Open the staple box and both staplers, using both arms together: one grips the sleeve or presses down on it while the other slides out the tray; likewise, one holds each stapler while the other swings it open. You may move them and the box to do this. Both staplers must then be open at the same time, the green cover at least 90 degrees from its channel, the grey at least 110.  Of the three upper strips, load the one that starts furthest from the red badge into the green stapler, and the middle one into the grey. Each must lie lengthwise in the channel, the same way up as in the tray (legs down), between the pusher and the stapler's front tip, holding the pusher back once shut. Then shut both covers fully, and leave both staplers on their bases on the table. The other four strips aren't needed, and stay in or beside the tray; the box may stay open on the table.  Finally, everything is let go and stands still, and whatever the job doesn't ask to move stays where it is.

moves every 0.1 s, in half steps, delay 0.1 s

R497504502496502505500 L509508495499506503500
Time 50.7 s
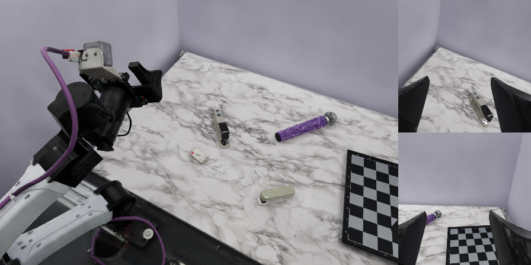C552 R599595288542462582588497453085 L465592368521486597592471476085

R496508505492504509500 L516516491498514505500
R492514509481506520500 L530530481500526512500
R498516508475514525500 L544544473498538517500
R504512503469522531500 L553552463500546521500
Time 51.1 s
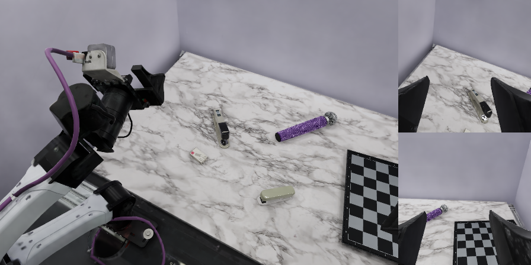C552 R594600292541475588591501458085 L469596366531488594591474466085

R510506497469530534500 L560556459499552523500
R515510494468534537467 L565560456500556525463
R515514494467534539467 L568558455500560525463
R510522494466530542475 L569558452501560527473
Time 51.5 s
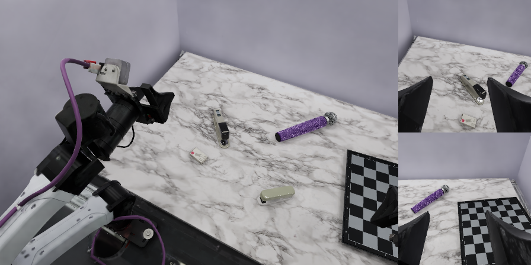C552 R592602294550495587587504450054 L476604363550494586584481450049

R503524496467526544500 L570556449501562527500
R495530498467522544500 L571554446502564524500
R489536501466520545500 L566554447502562524500
R487538501466520545500 L566558449502562524500
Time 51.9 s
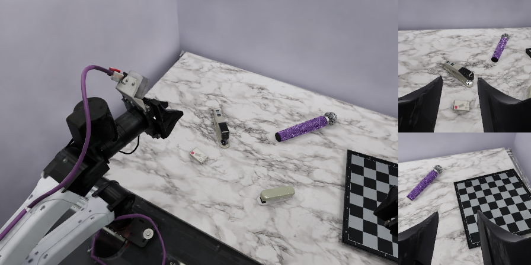C552 R590605296557524578579510439052 L486614356574503567567490427048

R486534499466518546500 L567560448502562524500
R485532497468518545500 L568562450502558524500
R484528495470516544500 L567558448505554520500
R484520493478512538500 L558540456508546514500
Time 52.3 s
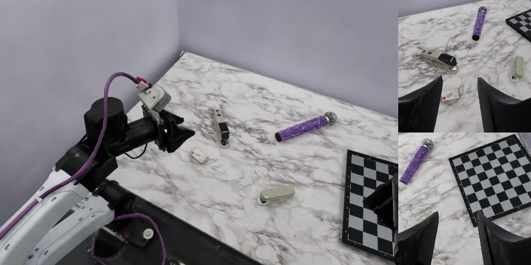C552 R588611298557547567571511431052 L495626349587517545547493412048

R483516494480510534500 L557536459511538508500
R483512494483508530500 L557534463512530505500
R484506495483510530500 L562540463511528503500
R487498498489508525500 L548524475512518500500
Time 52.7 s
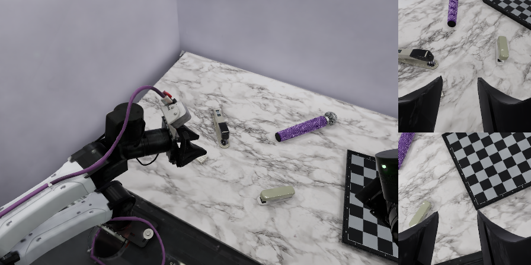C552 R586615299554561559567511427052 L503634342593523529531495405048

R487500498487508526500 L545522486512508498500
R487500498485508527500 L549520489513504495500
R485500502484510529500 L559528478512506493500
R487498501488508523500 L546518488509502492500
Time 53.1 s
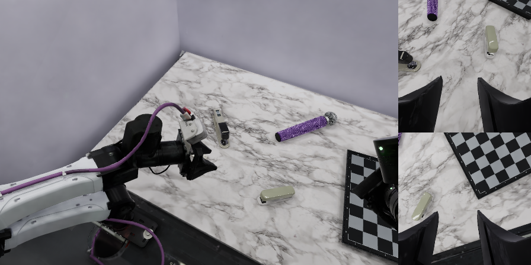C552 R585617300548573549562512422052 L511645335594529519521497402048

R484500500488506523500 L547514494509496488500
R485500497486508524500 L553504493511494482500
R485498502483510528500 L563512485510494481500
R487496501488508523500 L552504487506494483500
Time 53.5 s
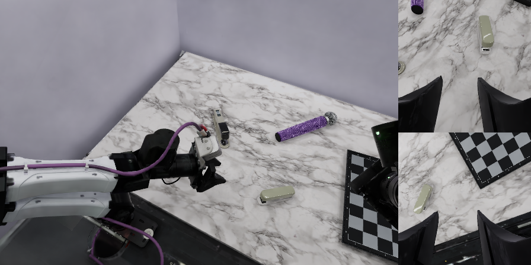C552 R583619301542581541558511419052 L517655331593533517518500402048

R486500499486508524500 L553502493505490481500
R485500497486508524500 L560490492506490474500
R484498500482510526500 L572494485505490472500
R487496501487508521500 L558494485504492475500
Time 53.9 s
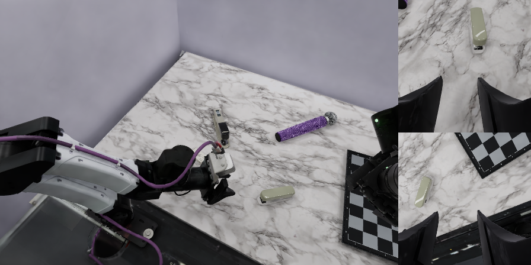C552 R581621302536587533555509417052 L523662328592533518519502402048

R482500501484508525500 L556492489501490474500
R481502499482510529500 L568472489504490466500
R482498501481510527500 L568476487500492468500
R477506504475512533500 L567480485500494472500
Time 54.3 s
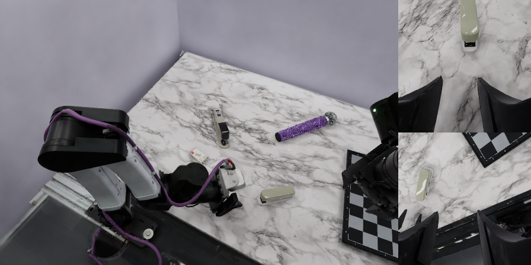C552 R579623304526594522550506414052 L527674323591538519519504402048

R471510502472512536500 L573460491499492466500
R459522514470514540500 L565444498501492465500
R448536522470514540500 L550446499499494470500
R451528519476512532500 L535444505499494473500
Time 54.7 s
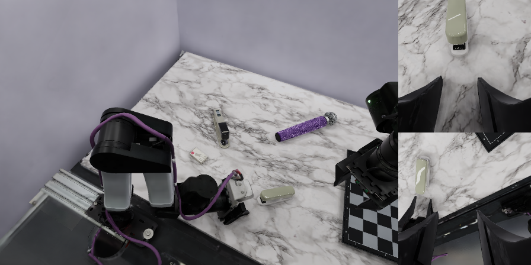C552 R576628307513599507545501411052 L532674322592533521520504402048

R447530523484510525500 L531448506498494476500
R443528530492508518500 L528454505498496480500
R437534540496508514500 L527458503496496481500
R448526534497506511500 L523464501498498485500
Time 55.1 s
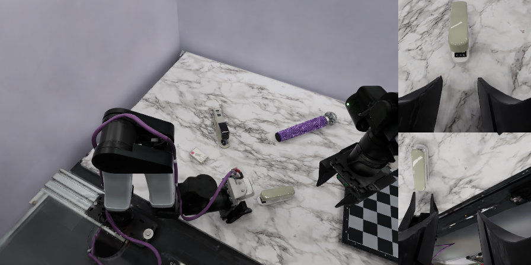C552 R570636310504600498542496409052 L534671322593528522522503403048

R451532539500506509500 L516472500498498488500
R452536541503506505500 L507484501499500494500
R446544547503504505500 L502490499
R453538535 L502494499
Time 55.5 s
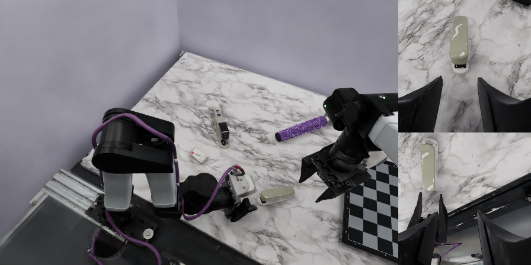C552 R563642316502600497542497409052 L536669323594524523523501403048

R459538533 L502496499
R466530526501506502500
R467526523 L497506499
R468526520 L497508499
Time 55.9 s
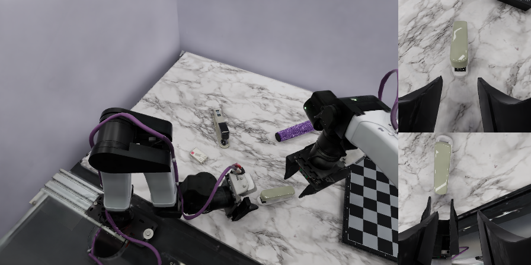C552 R557648321501600498541498409052 L537667323595522523523500403048

R473522517 L497508499
R482514513 L497508499
R483508510 L497508499
R484504509 L497506499
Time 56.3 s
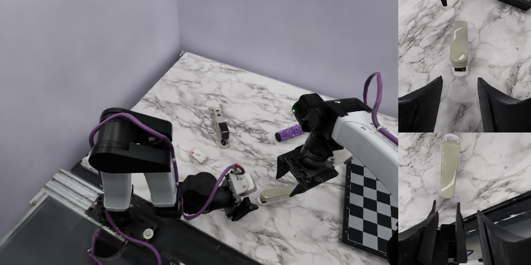C552 R555652324501600498541498409052 L537667323595523523523501403048

R482506508 L497506499
R482508508 L497504499
R483508510
R484502509
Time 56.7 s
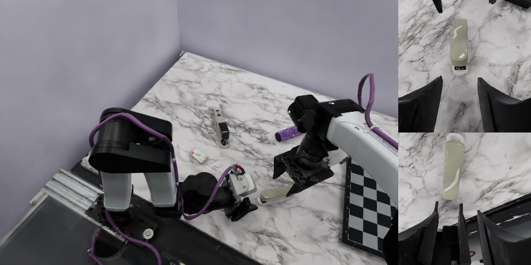C552 R553654324501600497541497409052 L536668323594524523523501403048

R488498507
R491492505
R493490504
R492490502
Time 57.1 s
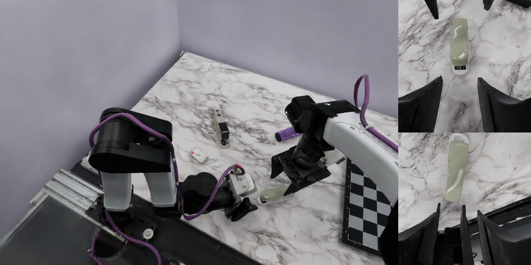C552 R553655325501600498540498409052 L536668323594524523523501403048

R492490502
R492490502
R494492501
R498494497
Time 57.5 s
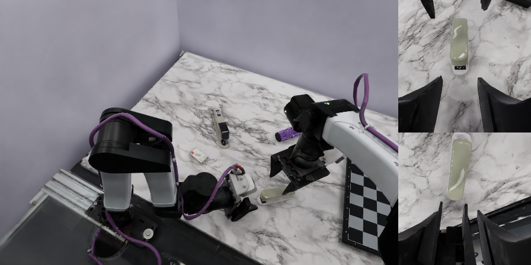C552 R551654326500600499540499408052 L536668323594524523523501403048

R501498493
R501500493
R503500496
hold
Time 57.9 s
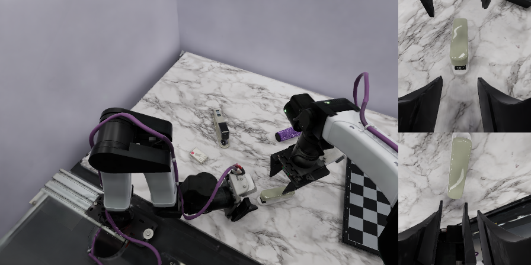C552 R552654326501600498540498408052 L536668323594524523523501403048

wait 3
R501504497500494500500 L512518505
R502506495500490500500 L525532507
R502506495500490500500 L525532507
R503508494500488500500 L535528510
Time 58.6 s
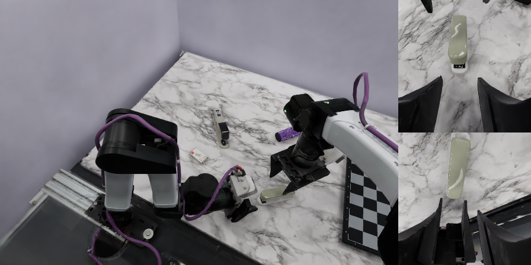C552 R552654325501600498541498409052 L537674322594528522523501403048

R502510492500488500500 L542508513500500491500
R502510492500488500500 L547504515501500490500
R502512492500490500500 L541508511501500493500
R502512492500490500500 L528506509
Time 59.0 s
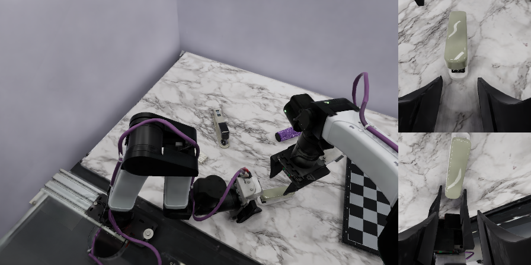C552 R552654325501600498544498410052 L542675324594526522523500403048

R502512492500492500500 L526502509
R502512492 L526502510
R502512492 L529502511
R501508493 L528506509
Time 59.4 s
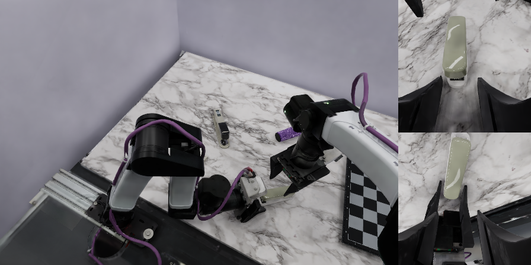C552 R552655324501600496547496412052 L545675324595524522522500403048

L525508511
L518512511
R501496502 L512514509
R500496500 L506518506
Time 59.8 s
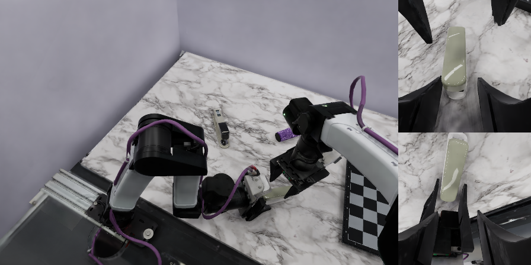C552 R552656324501600497547497412052 L547674325595522522522499403048

R500496500 L506518506
R500494500 L506518506
R500494500 L506518506
R500494500 L503514505
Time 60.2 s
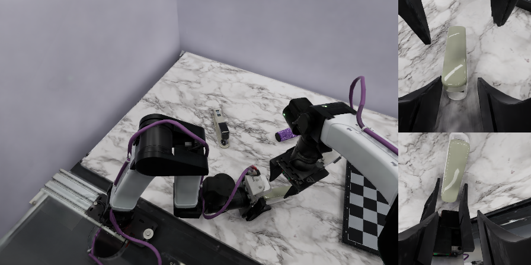C552 R552656324501600497548497412052 L548675325595523522522500403048

R500494500 L500508504
R500494500
hold
hold
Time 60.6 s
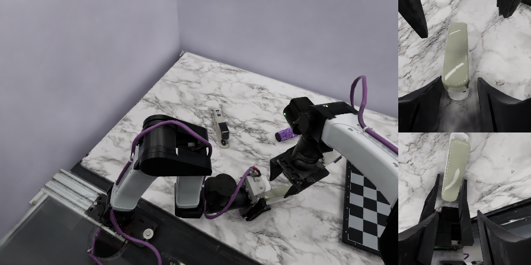C552 R552655324501600498548498412052 L548676325595524522523500403048

L502498499500500500460
L502498499500500500460
L500498500500500500463
L500498500500500500472
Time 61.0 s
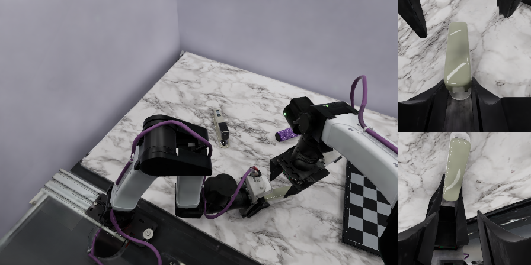C552 R552655324501600498548498412052 L548676325595524522523501403028

L500498500500500500472
L500498500500500500472
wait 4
R500512500 L501498497500494500490
R500522500 L501498497500490500490
R500528500 L503498496499488498490
R500534500 L501498497499482498490
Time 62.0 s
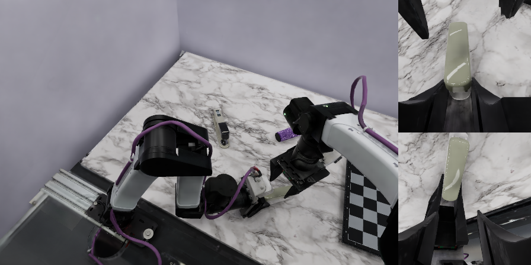C552 R552657323501600497548496412052 L548676325594524524525502403028

R499532503 L501498497499480498490
R498532505 L501498497499478498490
R498530505 L500498500496478497490
R500526504 L500498500496474497490
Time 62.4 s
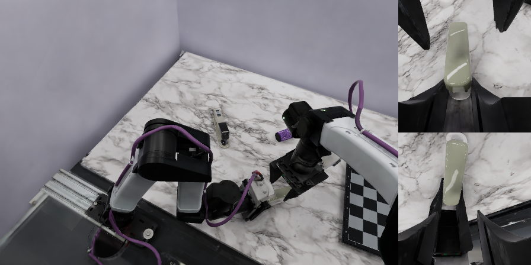C552 R552659323501600497548497412052 L548676324592524530530503405028

R500520504 L499498498496468497490
R500518504 L500498500496468497490
R499518503 L498498501496468497490
R499518503 L497498506495476496490
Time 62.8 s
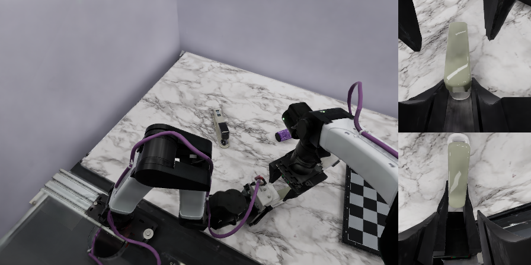C552 R552660324501600498548498412052 L549676323588524540540504409028

R500516500 L494498510495482496490
R500514500 L493498508497486495490
R500510500 L494498506498490497490
R500508500 L496498505498492497490
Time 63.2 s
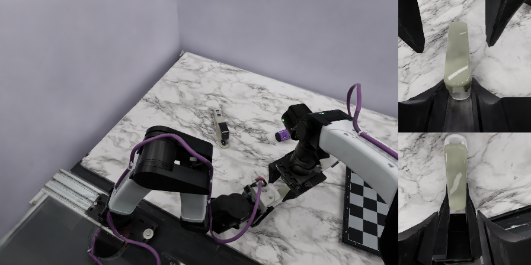C552 R552661324501600498548498412052 L549676324586524544545504411028

R500506500 L498498501498494497490
R501506497
R501506497
L503498496
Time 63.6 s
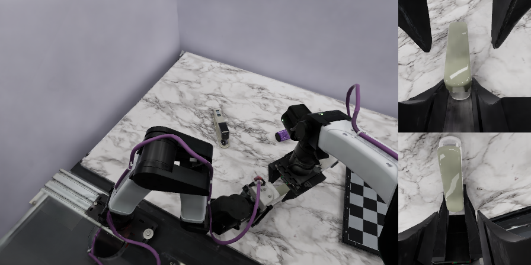C552 R552661324501600498548498412052 L548676324585524546547503412028

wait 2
L503498498
L503498498
L503496498
L502496499
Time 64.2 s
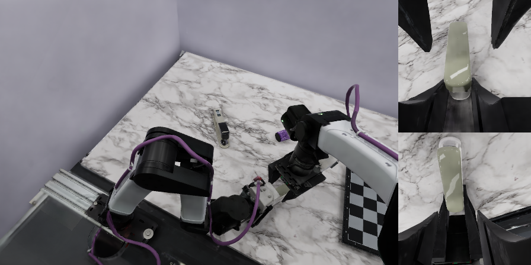C552 R552662324501600497548497412052 L548676324585524547547502412028

hold
R498514501
R495528503500498500500
R497526502
R495528507
R493524508
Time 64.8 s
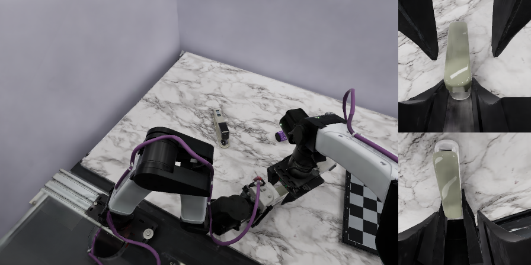C552 R552666323501600496548496412052 L548676324585524547547502412028

R492522509505496502500
R492520507
R491518508
R491516508
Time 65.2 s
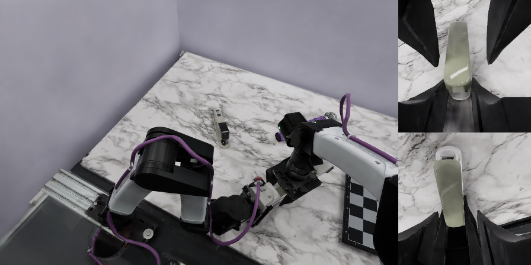C552 R552669324501600497548497412052 L548676324585524546547502412028

R491518508503494501500
R491518505500494500500
R491514505
R493506504
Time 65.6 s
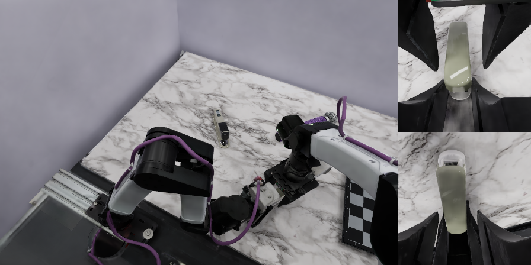C552 R552672324501600496548496412052 L548676324586524546547502412028

R493500504
R493496504
R495496503
R495496503503496501494
R495496503503496501494
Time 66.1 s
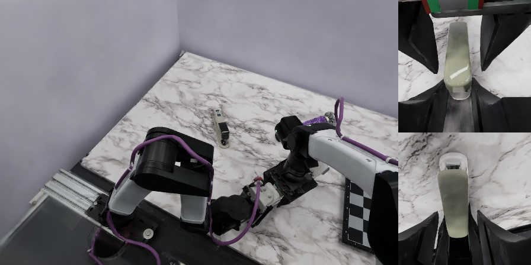C552 R551673324501600496549496413051 L548676324586524546547502412028

R497496502503498501488
R498496501503498501488
R499496503503500501488
R501496502503500501488
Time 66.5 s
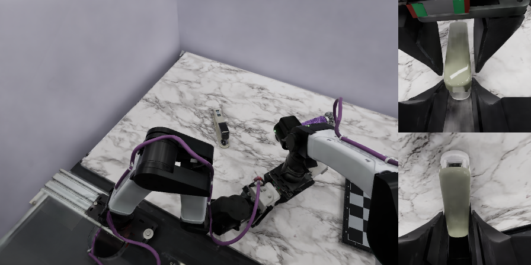C552 R551673325501600497550497414035 L548676324586524546547502412028

R500496500502500499488
R502496499500500500488
R500496500500502500488
R500496500500502500494
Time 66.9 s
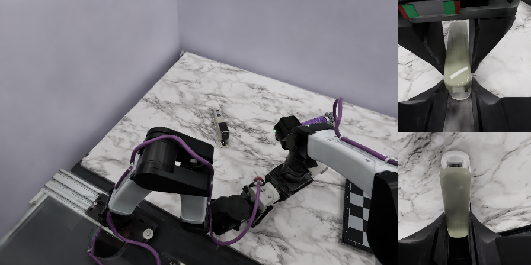C552 R551673325501600497550497414028 L548676324585524546547502412028

R500496500500500500494
R500496500502500499494
R499496503503500501504
R498496501
R498496501
R500496500
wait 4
